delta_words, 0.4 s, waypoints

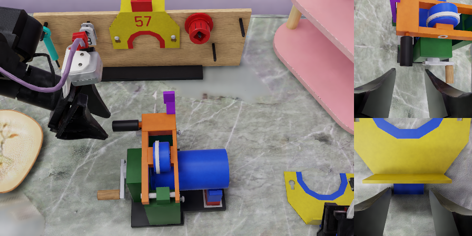R 306 688 142, 2 79 62, 100 0 -4, 58. L -136 520 300, 85 53 -3, 4 -12 -99, 45. Camera 706, -1 86 51, 100 1 0

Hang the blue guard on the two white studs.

R left 2 up 1 away 6 tipaway 2 close 1 L left 20 up 12 away 1 tipaway 2 tipleft 1 open 1
